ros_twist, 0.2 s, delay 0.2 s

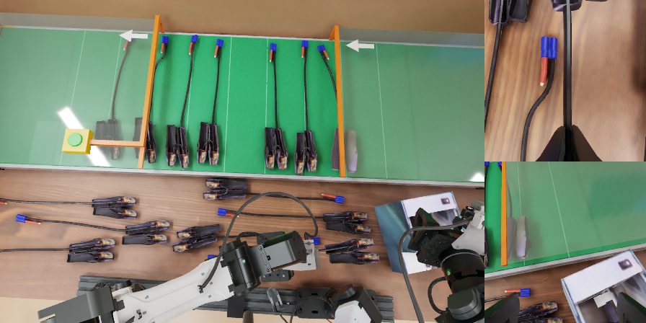R 193 -370 281, 75 -16 -64, -21 -98 0, 66. L 118 -120 82, 6 -51 -86, -99 -12 0, 5. Camera 145 3 858, 25 -1 -97, 3 -100 2

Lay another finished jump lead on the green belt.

right_twist: {linear: {x: 0.000, y: 0.000, z: 0.000}, angular: {x: 0.00, y: 0.00, z: 0.00}}
right_gripper: {position: 0.067}
left_twist: {linear: {x: 0.127, y: 0.050, z: 0.061}, angular: {x: -0.10, y: -0.06, z: 0.50}}
left_gripper: {position: 0.000}
